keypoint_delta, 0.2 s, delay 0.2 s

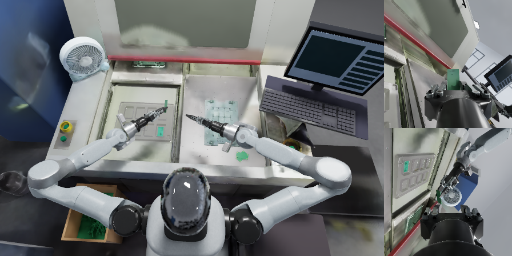R -4 974 588, -87 14 47, -34 -87 -37, 54. L -136 1049 684, 77 6 64, 46 -74 -48, 33. Camera 1301, 1 88 47, 100 -1 0

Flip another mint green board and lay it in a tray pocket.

R528468472540555496510574517 L502513514469577527492524491
